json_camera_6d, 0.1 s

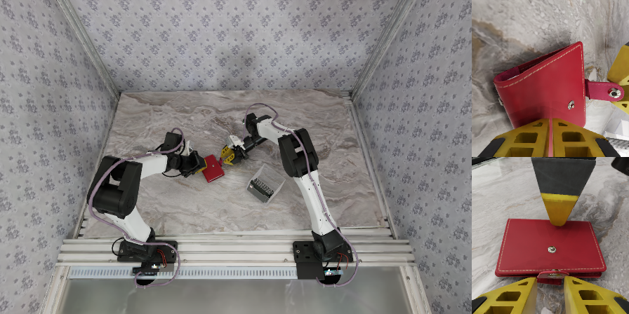R -45 8 1059, -84 54 10, -46 -79 40, 19. L -128 39 1044, 63 15 77, 71 -52 -48, 0. Camera 955, 0 -50 -87
{"right": {"position": [-0.045, 0.008, 1.059], "rotation": [-0.294, -0.285, -0.912, -0.464, -0.792, 0.397], "gripper": 0.019}, "left": {"position": [-0.128, 0.039, 1.044], "rotation": [-0.328, -0.840, 0.433, 0.708, -0.522, -0.475], "gripper": 0.000}}

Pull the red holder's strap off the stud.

{"right": {"position": [-0.043, 0.013, 1.056], "rotation": [-0.310, -0.324, -0.894, -0.465, -0.769, 0.439], "gripper": 0.018}, "left": {"position": [-0.137, 0.055, 1.049], "rotation": [-0.334, -0.817, 0.469, 0.735, -0.538, -0.414], "gripper": 0.000}}
